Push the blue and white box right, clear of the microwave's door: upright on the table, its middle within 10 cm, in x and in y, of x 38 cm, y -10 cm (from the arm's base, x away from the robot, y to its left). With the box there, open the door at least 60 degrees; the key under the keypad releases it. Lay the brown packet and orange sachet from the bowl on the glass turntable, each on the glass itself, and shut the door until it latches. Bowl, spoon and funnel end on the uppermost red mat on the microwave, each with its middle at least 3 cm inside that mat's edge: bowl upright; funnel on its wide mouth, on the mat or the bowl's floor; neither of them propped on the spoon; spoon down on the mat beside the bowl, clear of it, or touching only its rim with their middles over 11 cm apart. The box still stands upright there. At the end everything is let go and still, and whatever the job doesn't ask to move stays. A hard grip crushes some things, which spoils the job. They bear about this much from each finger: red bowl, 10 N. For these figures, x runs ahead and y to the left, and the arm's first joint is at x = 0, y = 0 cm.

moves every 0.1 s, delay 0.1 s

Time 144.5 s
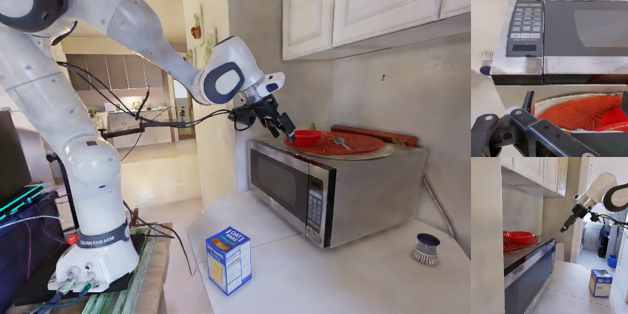C517 R542541436553582522461501592088e405456379

hold
hold
hold
hold
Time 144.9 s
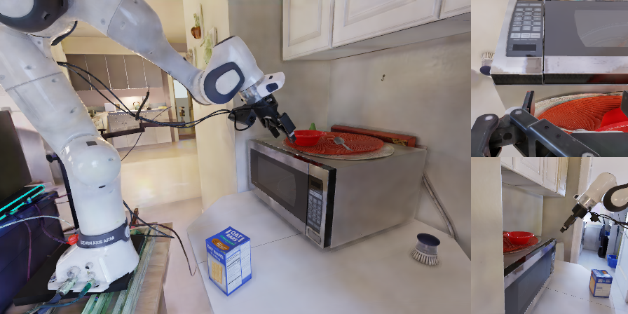C517 R542541436553582522461501592088e405456380

hold
hold
hold
hold
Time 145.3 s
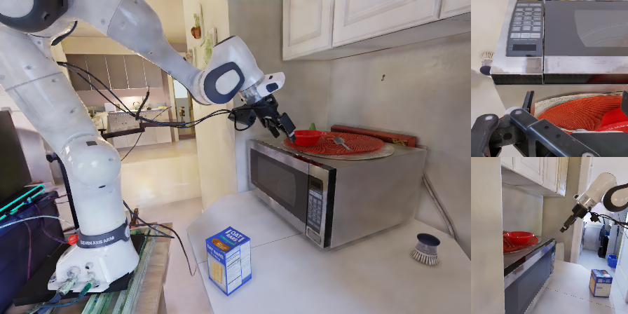C517 R542541436553582522461501592088e405456380

hold
hold
hold
hold
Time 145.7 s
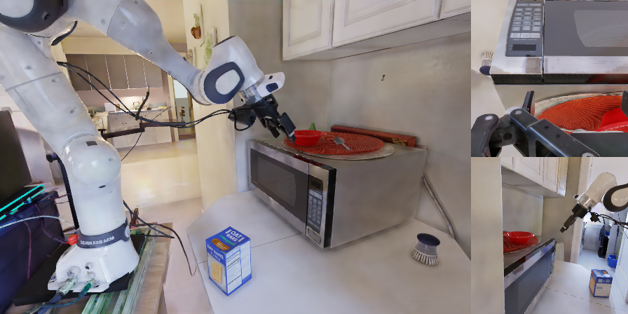C517 R542541436553582522460501592088e405456380

done
